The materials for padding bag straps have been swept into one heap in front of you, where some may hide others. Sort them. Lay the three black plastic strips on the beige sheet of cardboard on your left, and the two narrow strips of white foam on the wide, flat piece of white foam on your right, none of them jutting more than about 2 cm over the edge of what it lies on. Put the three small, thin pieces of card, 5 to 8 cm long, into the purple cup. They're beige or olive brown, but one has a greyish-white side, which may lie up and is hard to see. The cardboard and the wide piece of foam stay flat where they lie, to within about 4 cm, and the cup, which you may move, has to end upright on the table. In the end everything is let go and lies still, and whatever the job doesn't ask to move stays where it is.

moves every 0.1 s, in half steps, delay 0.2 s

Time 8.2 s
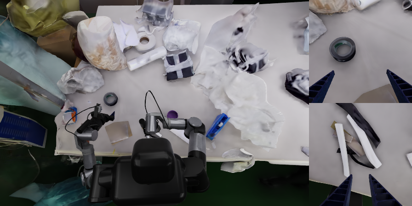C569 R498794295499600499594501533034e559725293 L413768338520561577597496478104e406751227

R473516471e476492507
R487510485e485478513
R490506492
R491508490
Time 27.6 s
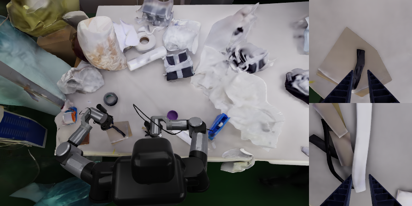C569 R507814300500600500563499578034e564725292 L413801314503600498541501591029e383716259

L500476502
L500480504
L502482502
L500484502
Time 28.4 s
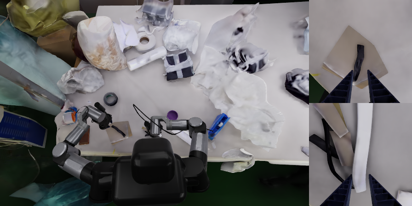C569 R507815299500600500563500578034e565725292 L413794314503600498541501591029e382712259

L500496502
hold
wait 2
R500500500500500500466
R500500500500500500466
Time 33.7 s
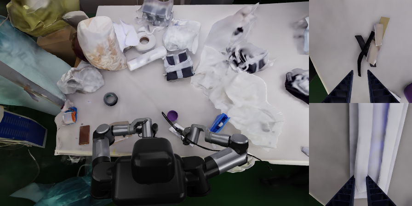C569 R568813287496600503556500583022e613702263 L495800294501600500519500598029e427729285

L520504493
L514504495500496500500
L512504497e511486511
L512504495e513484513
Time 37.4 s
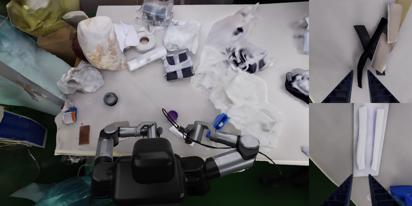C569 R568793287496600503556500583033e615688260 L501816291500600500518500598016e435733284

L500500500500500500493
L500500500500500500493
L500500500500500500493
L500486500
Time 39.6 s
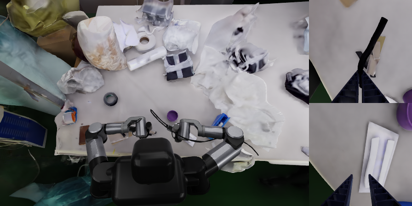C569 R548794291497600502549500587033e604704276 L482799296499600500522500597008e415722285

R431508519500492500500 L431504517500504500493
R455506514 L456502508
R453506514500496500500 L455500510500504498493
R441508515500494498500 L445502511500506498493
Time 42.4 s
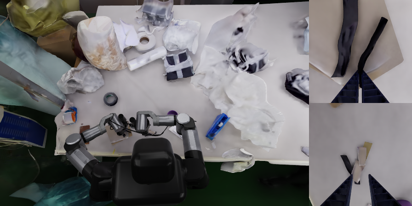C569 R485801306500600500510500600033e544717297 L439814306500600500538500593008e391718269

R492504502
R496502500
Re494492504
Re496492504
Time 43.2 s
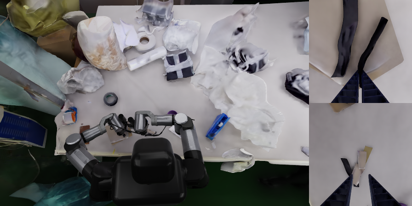C569 R483801307500600500508500600033e541717297 L439815306500600500538500593008e391718269

hold
R500520502 L500498500500502500514
R500540502 L500496500500502500512
R502542500 L498466500500500500508
R502536500 L498438500
R500530500 L500432508
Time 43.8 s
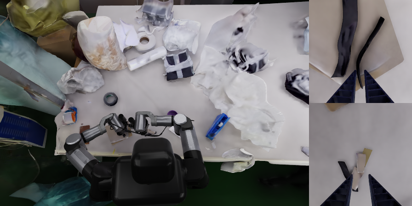C569 R483807307500600500508500600033e541719296 L439812305500600499538501592018e390716269

R500518498 L502458504
R500514498 L502466504
R500516500 L500464502
R500516498 L500464506
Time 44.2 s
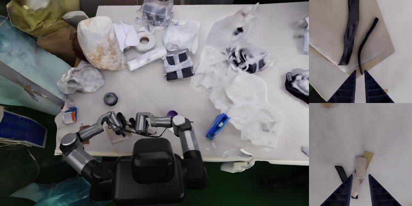C569 R483811307500600500508500600033e540721295 L439803306500600499538501592018e388712269

R500512500 L500472504
R500510500 L500476502
R500510500 L498480502
R498508498 L498482504
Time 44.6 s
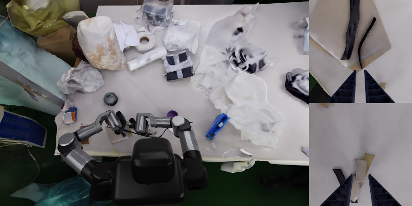C569 R483814307500600500508500600033e539722295 L439798306500600499538501592018e387709270

R500506498 L500484504
R500506498 L500484502e496500496
R500508500e494492502 L498484502e496500494
R500506500e492492504 L500488500
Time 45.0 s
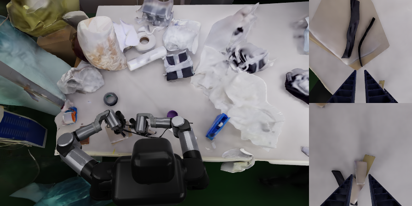C569 R483815307500600500508500600033e539722294 L439794306500600500538500592018e387707269

L500492500
L498496500
hold
hold
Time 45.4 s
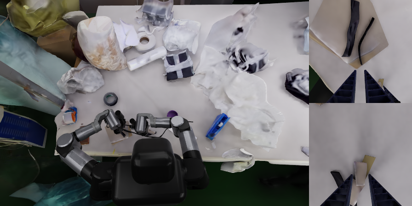C569 R483816307500600500508500600033e538721295 L439793306500600500538500592018e386708269

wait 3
R498500498500502498467
R498500500500502498467
R500500500500500500481
R502500500500500500481
R500500500500500500481
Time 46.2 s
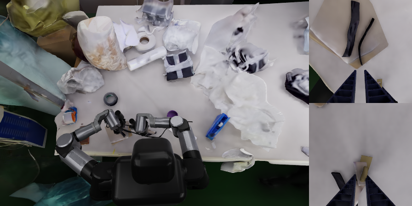C569 R483816307500600500509500600020e538721294 L439793306500600500538500592018e386707269

R500486500
R500472500
R498448500
R498434500
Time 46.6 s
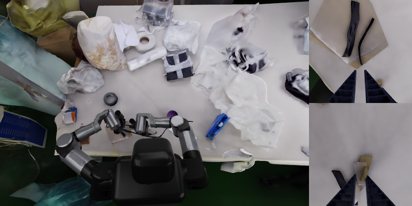C569 R483813307500600500509500600020e539720296 L439793306500600500538500592018e386707269

R496428502
R496428502
R496458502
R498486502
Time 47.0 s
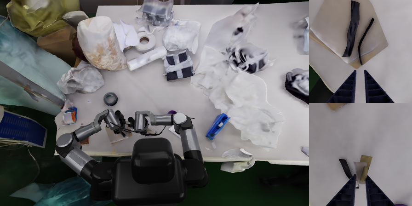C569 R483800307501600499509501600020e541715298 L439793306500600500538500592018e386707269

hold
hold
hold
hold
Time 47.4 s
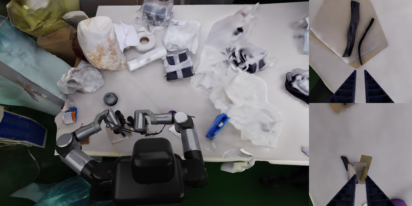C569 R483798307500600500508500600020e541713299 L439793306500600500538500592018e386707269

R527498511
R553494525500504500490
R541496520
R539496516
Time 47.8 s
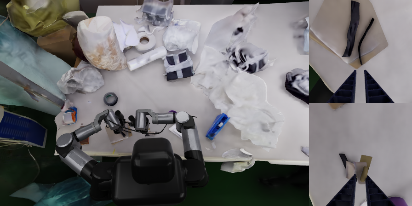C569 R489797310501600500510500599020e546712300 L439793306500600500538500592018e386707269

R553494523500502502490
R565492531
R533496514
R535496516500504500490
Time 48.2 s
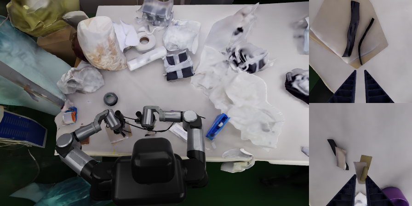C569 R498796314500600500512500599020e554710300 L439793306500600500538500592018e386707269

R551494523
R565494531500504500490
R537496516e532504492
R539496518500504500490e530506491
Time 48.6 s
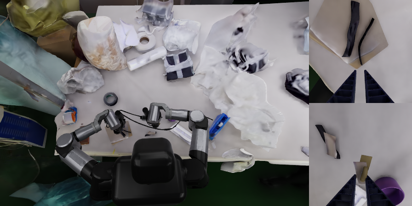C569 R510795320500600500514500599020e564709299 L439793306500600500538500592018e386707269

R553494525500504500490
R565494531500506500490
R561494529500506500490
R565494531500508500490
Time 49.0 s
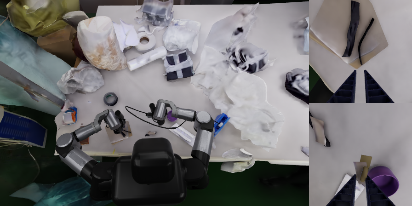C569 R520794324500600500517500599020e572708298 L439793306500600500538500592018e386707269

R545494522
R543498522500506500490
R551498525500506500490
R559510527500508500490
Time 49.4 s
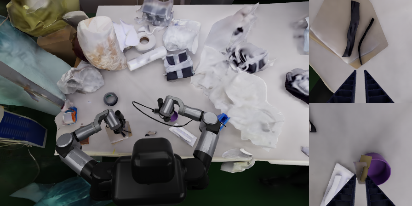C569 R530793329500600500520500598020e578706296 L439793306500600500538500592018e386707269

R551524525500510502490
R533542514500512500490
R516548507500510500490
R504540500500506500490e492532494
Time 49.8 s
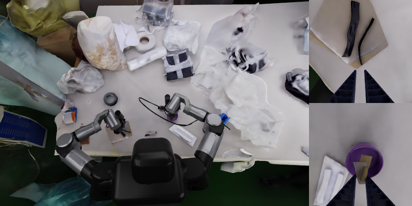C569 R540796334500600500526500597020e582706293 L439793306500600500538500592018e386707269

R504532500e492528494
R498528498
R500524500
R502522500
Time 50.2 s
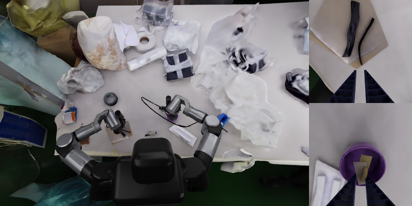C569 R541803334500600500530500595020e582711292 L439793306500600500538500592018e386707269

R502518500
R502516500
R500516502
R500518500
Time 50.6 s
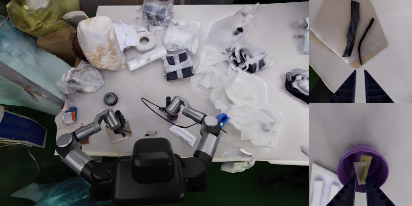C569 R541807334500600500530500595020e581713292 L439793306500600500538500592018e386707269

R502514500
R502508500
hold
hold
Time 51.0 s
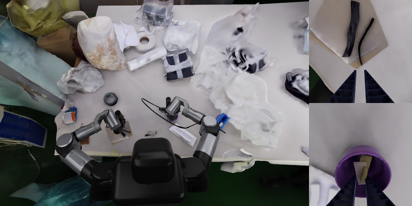C569 R541810334500600500530500595020e580715292 L439793306500600500538500592018e386707269

hold
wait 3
R500498500500500500517
R500496500500500500517
R498464498500500500513
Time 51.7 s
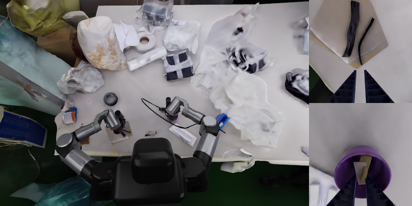C569 R541810335500600500530500595022e580714292 L439793306500600500538500592018e386707269

R498434498
R469426484
R444436463500496500500
R434466455500492502500
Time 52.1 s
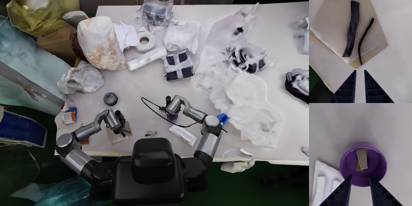C569 R540800333501600500531500595035e581711293 L439793306500600500538500592018e386707269

R438494457
R442506455500496500500
R465504472
R465504472500496500500e482520501
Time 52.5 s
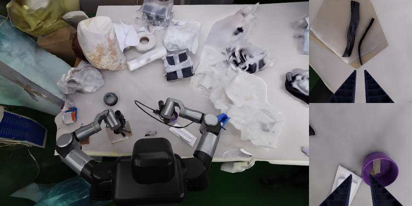C569 R527797323500600500528500596035e578711294 L439793306500600500538500592018e386707269

R454506464500496500500e472524503
R440508455498494502500
R446506459500494500500
R444506457
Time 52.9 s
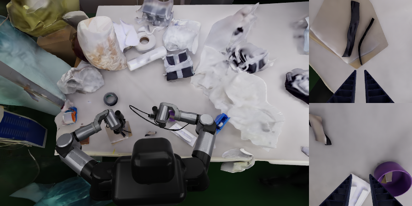C569 R519798318500600500525500597035e574714295 L439793306500600500538500592018e386707269

R461504470
R465504472500494500500
R458506468500494498500
R469504476
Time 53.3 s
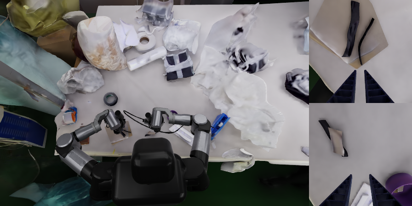C569 R509799310500600500523500597035e567717296 L439793306500600500538500592018e386707269

R477502483500496500500
R473504481
R469504476500496500500
R485500489
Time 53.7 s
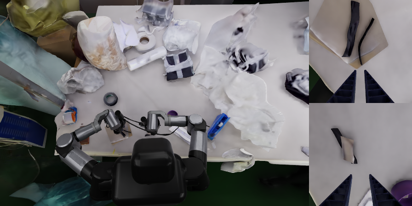C569 R502801304500600499519501598035e561719296 L439793306500600500538500592018e386707269

R488500493502498500500
R486502491502498500500
R485502487500496500500e484490507
R487500489e486488507
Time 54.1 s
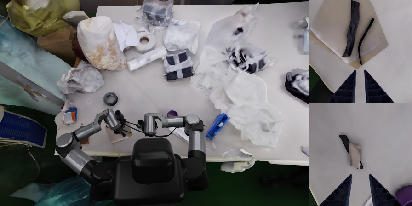C569 R498801302500600500517500599035e557720296 L439793306500600500538500592018e386707269

R488500493
R488502491500498500500
R490500494
R492500496
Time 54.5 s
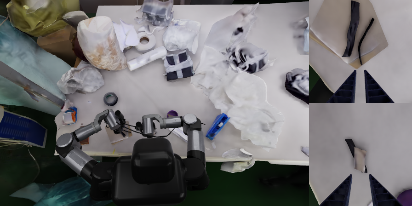C569 R495802299500600500515500599035e555719297 L439793306500600500538500592018e386707269

hold
hold
hold
hold
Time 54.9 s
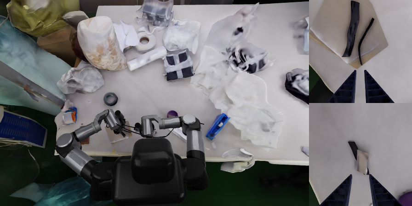C569 R494802299500600500515500599035e554720297 L439793306500600500538500592018e386707269

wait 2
R502518500500504500506
R504536502500508500506
R504528498
R504524498498506500500
R500528500500508500500
R502528498500508498500
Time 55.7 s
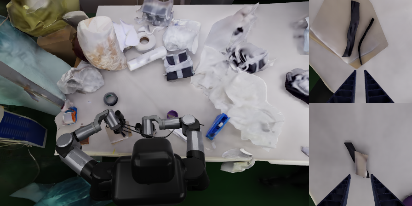C569 R495807299500600500519500598041e553722296 L439793306500600500538500592018e386707269

R500516498
R500514498
R500514498
R500516498
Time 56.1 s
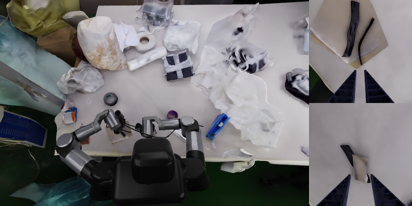C569 R495811300501600501523499597041e553724295 L439793306500600500538500592018e386707269

R500516498
R500516498
R500514498498502502500
R500508498
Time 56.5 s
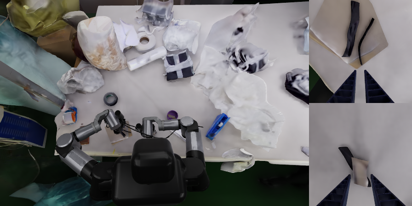C569 R495814300501600501523499597041e552725294 L439793306500600500538500592018e386707269

hold
hold
hold
hold
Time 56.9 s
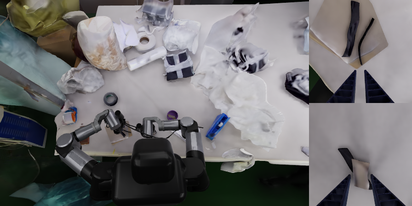C569 R495815299500600500524500597041e552726293 L439793306500600500538500592018e386707269

hold
R500500500500500500460
R500500500500500500460
R500500500500500500474
R500500500500500500474
R500500500500500500474
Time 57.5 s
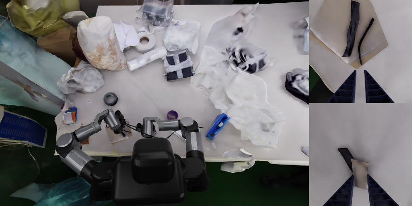C569 R495815299500600500524500597027e553725294 L439793306500600500538500592018e386707269

R500486500
R500472500
R498450500
R498436500
R496430502
R496430502
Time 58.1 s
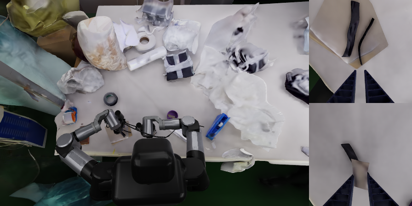C569 R496807299500600499524501597027e554722295 L439793306500600500538500592018e386707269

R496460502
R498488500
hold
hold
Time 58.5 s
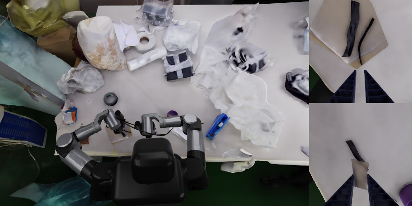C569 R495798300500600500524500597027e554718297 L439793306500600500538500592018e386707269

hold
hold
R525498517 L500500500500500500512
R548496536500502500490 L500500500500500500512
R538496532 L500500500500500500506
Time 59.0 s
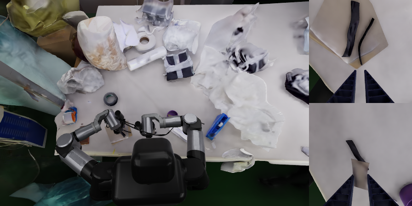C569 R496798300500600500524500597027e556718297 L439793306500600500538500592021e386707269

R535496530 L520504497500496500500
R544496538500502500490 L538506496500492500500
R556496545 L551508490500492498500
R535498528 L530506493
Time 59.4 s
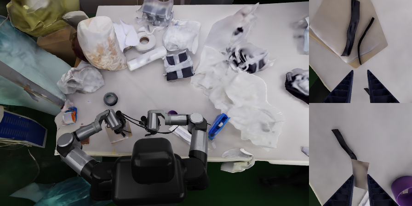C569 R507797309500600500525500597027e564715297 L443793306500600500535500594029e388709270

R535498530500504500490 L538506492498494500500
R544496538500504502490 L555508491500490500500
R558496547500506500490 L567510489500490500500
R537498530 L543508490498494500500
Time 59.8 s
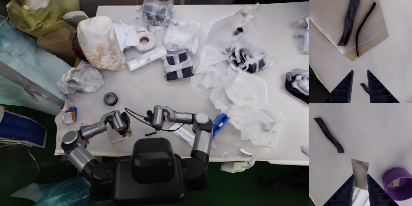C569 R516796316500600500527500596027e571713296 L452795305500600500528500596029e393713274

R535496530500504500490 L546508492500492500500
R542496536500504502490 L559512491500484500500
R546496538502506500490 L565510487500486498500e547538516
R544498536500506500490 L559512491500484500500e549536514
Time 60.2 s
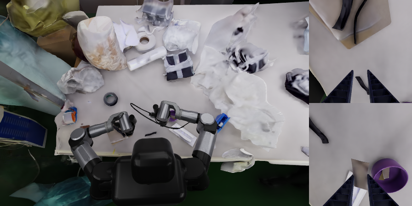C569 R524796322500600500529500596027e576711295 L461796303500600500521500598029e399717278

R548498540500506500490 L569514487498480500500
R533500530 L542508492498488500500
R529508525500504500490 L538506494500488500500
R540514534500504502490 L550510492500480502500
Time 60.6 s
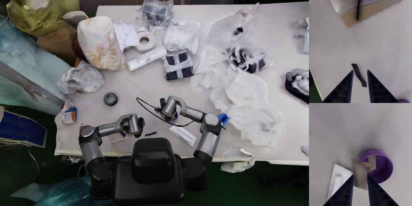C569 R534795330501600500533499594027e580709294 L475798301501600500508500600029e410725281

R537530528500510500490 L561510489500478500500
R519542515500510500490 L548508492500478500500
R508538506 L534508494500486500500e531500514
R508532504 L526506495500488500500e523494513
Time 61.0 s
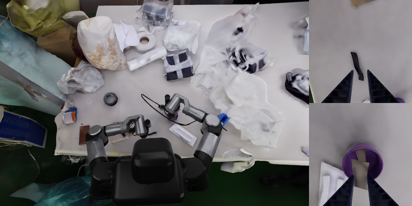C569 R540800335500600500536500593027e581710293 L484800300500600500493500600029e418727283

R502528502 L520504497500488502500
R500526498 L520504495500490500500
R500520500 L514504497500492500500
R500516500 L510504496
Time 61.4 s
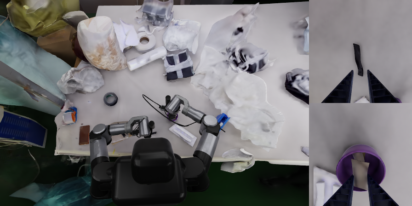C569 R541806335500600500538500593027e579713293 L489801299500600500484500599029e423728285

R500514502e494516496 L510504496500496500500e510490508
R498514500e494518496 L510504496500494500500e509488510
R498512500 L508502500500494502500
R500512502 L508502498500494500500
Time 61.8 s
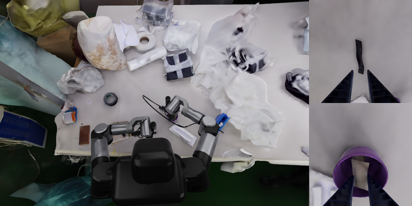C569 R541810335500600500537500593027e578716292 L492801298500600500479500598029e425727286

R500508502 L508502496
R498504500 L504502498
L504502496
L502502496
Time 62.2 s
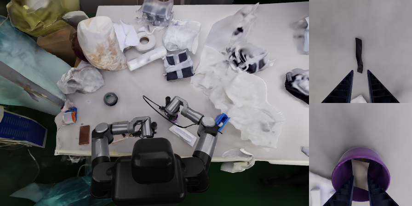C569 R541811335500600500538500593027e578717292 L493801299500600501476499597029e426727286

L502502496
L502502496
hold
hold
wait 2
